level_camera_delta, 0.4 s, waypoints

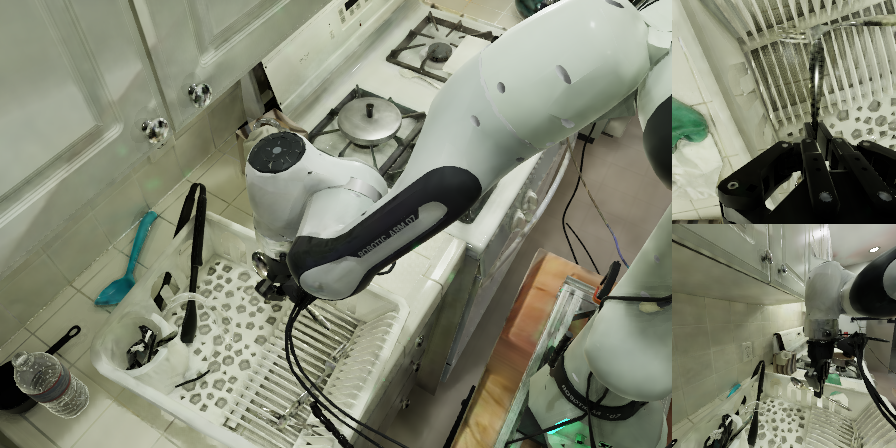R -72 799 441, 0 100 -1, -72 -1 -70, 7. Camera 929, 0 81 59, 100 0 0

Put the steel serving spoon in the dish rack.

R482549492500486500494
